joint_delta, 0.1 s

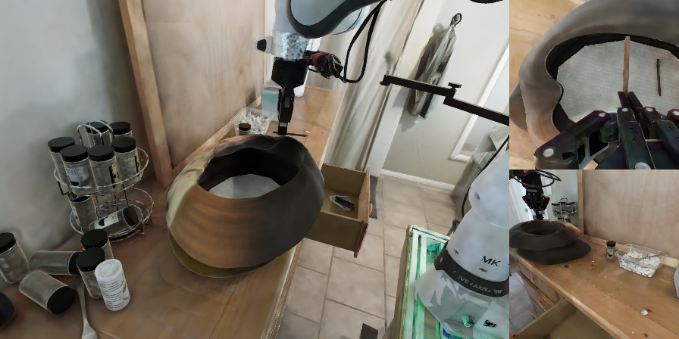R joints -31 -15 26 -128 8 113 -33, 472 -14 504, -2 2 -100, -44 90 2, 5. Camera 240 594 789, 37 -76 -53, -88 -48 6

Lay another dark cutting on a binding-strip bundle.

R453478434457515536432496
